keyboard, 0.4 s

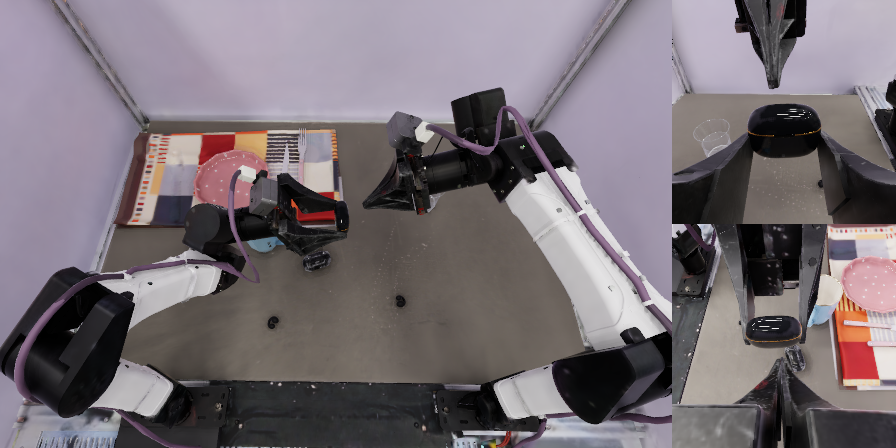R 52 487 285, -95 29 -7, -6 4 100, 0. L 0 524 272, 97 -24 5, 6 1 -100, 54. Camera 801, 0 89 45, 100 0 0

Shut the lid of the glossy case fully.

R> d9 f2 w1 j4 L> x19
